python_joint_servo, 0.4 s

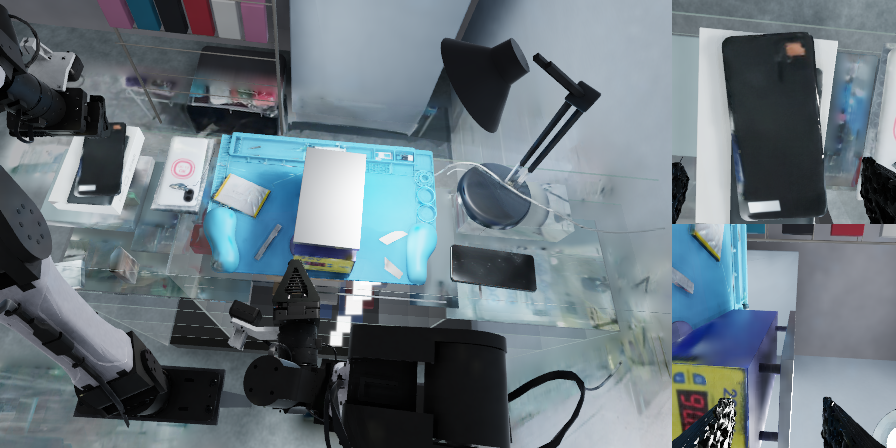R joints 86 109 20 65 78 -67, 185 26 98, 99 12 -7, 7 2 100, 45. L joints 27 110 92 -55 7 20, 393 410 128, 31 2 -95, 10 -100 1, 87. Camera -9 2 714, 42 -5 -91, 6 -100 8
right.servo_j([1.508, 1.902, 0.348, 1.134, 1.362, -1.164])
right.gripper.move(0.045)
left.servo_j([0.476, 1.928, 1.607, -0.956, 0.121, 0.351])
left.gripper.move(0.087)

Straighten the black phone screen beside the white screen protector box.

left.servo_j([0.474, 1.934, 1.624, -0.940, 0.125, 0.348])
